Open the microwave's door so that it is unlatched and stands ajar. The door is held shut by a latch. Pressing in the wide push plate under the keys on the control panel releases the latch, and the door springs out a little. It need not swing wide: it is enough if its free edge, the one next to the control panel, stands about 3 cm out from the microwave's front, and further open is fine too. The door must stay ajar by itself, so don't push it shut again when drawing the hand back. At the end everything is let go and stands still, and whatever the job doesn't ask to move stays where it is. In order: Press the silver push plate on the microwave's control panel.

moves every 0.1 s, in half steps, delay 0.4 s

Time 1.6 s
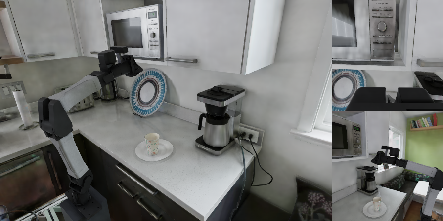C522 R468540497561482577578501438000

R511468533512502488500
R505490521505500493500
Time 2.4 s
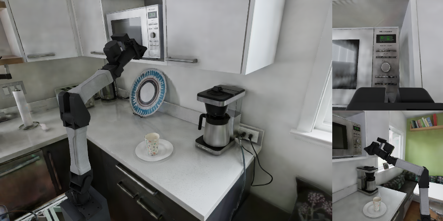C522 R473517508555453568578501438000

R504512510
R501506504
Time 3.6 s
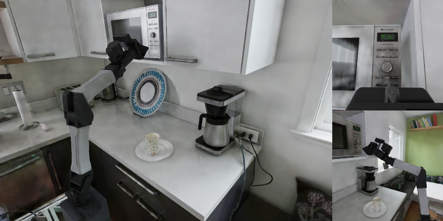C522 R475516512555451568578501437000

R530536526495498505500
R528530522496498503500
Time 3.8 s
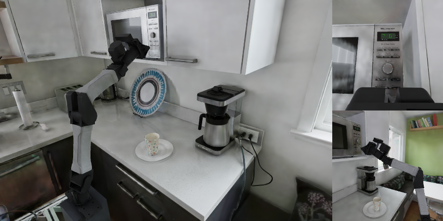C522 R477517515555451568578501437000

R527528520496498503500
R528516522
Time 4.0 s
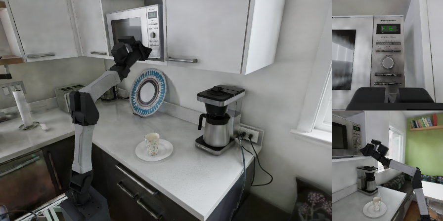C522 R480521518556453568578500437000

R533514529500498500500
R531514528
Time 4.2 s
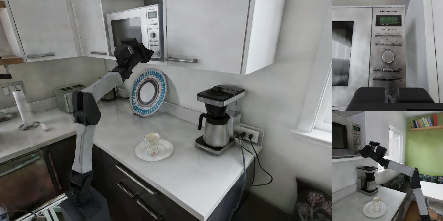C522 R482524520557455569577500436000

R528514522
R521514515
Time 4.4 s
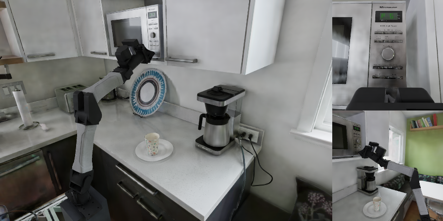C522 R482524521557455569577500436000

R516514512
R516514510
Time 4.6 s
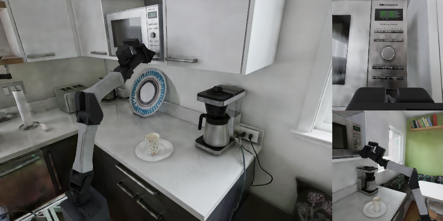C522 R484524522557456569577499436000

R516514510
R514514510
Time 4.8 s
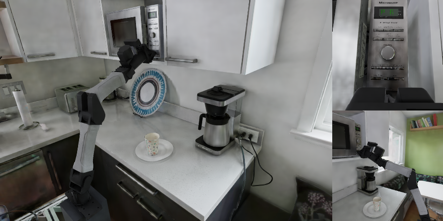C522 R485524523557455569577500436000

R514514510
R514514510
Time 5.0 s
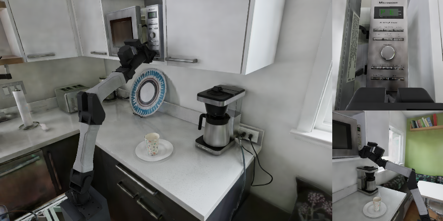C522 R485524524557455569577499436000

R514514510
R513514508
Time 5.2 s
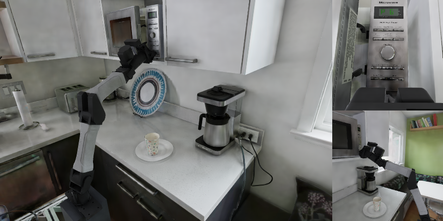C522 R485524524557455569577500436000

R514514510
R514514510
R513514508
R499506492
R482500474
R457500444
R434500415
R415504396499500504540
R407496383502502502540
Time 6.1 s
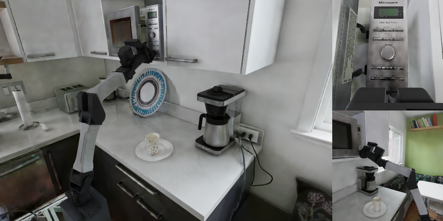C522 R485524523556454569577500437000

R399482382508500499540
R398470380511502494540
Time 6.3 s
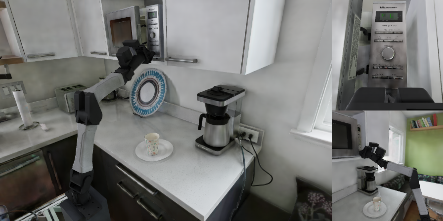C522 R482525520555454570578499438000

R421466397513504494527
R440476416509506495516
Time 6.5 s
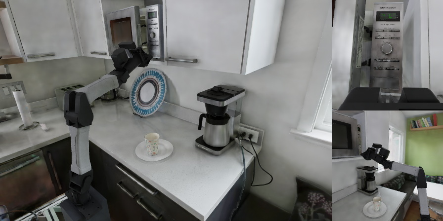C522 R477530513556459572578498438017

R468486448506506497500
R485500470
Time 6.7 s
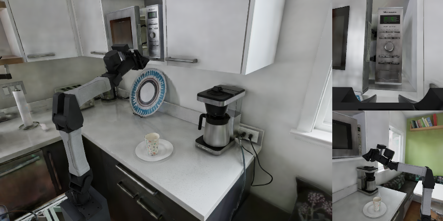C522 R469531506556460573579499439051

R493502481
R493502483
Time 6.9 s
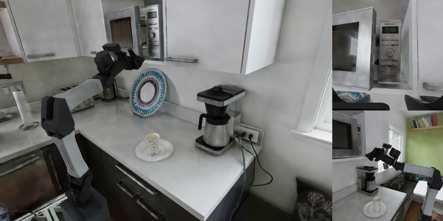C522 R463528499554457572579499439074

R491498483
R491498483
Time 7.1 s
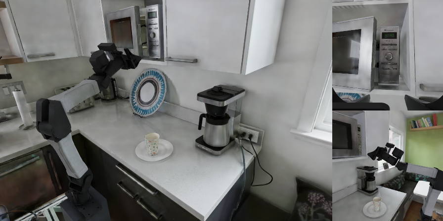C522 R460527496555455571579500439074

R491494483
R493490483
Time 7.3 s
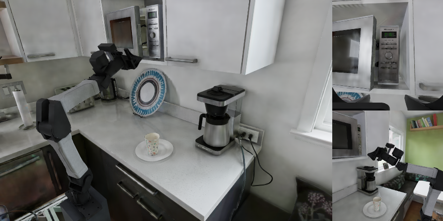C522 R461527496555455571579500438074

R496490486
R497498494
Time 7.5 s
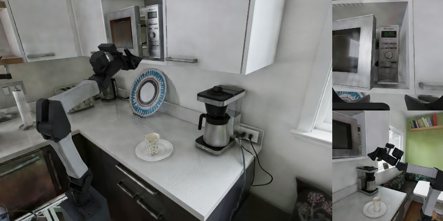C522 R461528496555456571578499438074

R500504502
R501508508
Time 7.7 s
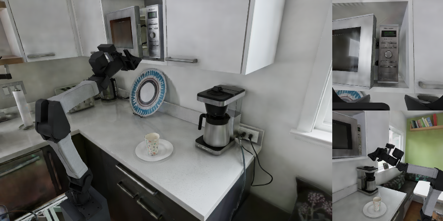C522 R460528495556456570578499438074

R501508508
R501506506
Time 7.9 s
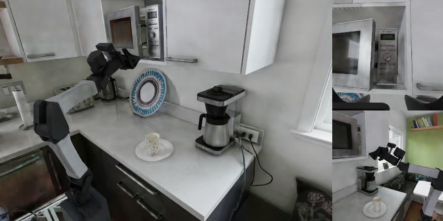C522 R460526493556454569578500437074

R503506506
R503506506
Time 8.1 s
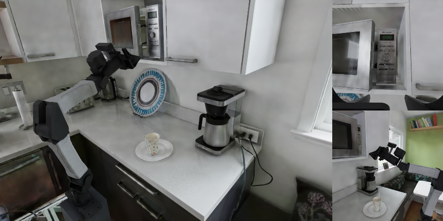C522 R460526493556454569577500437074

R503506506
R503506506
R503506506
R503506506
R503504504
R500504502
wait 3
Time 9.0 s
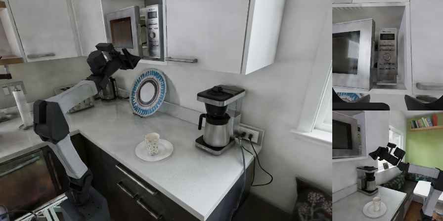C522 R460527493556455569577500437074

hold
hold
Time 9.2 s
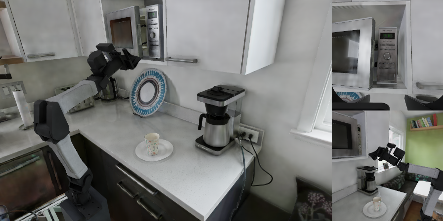C522 R460527493556455569577500437074

hold
hold
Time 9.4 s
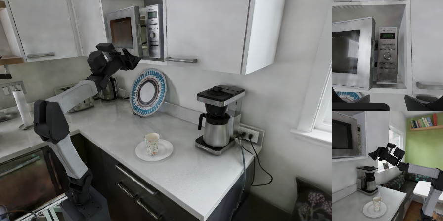C522 R460527493556455569577500437074

done
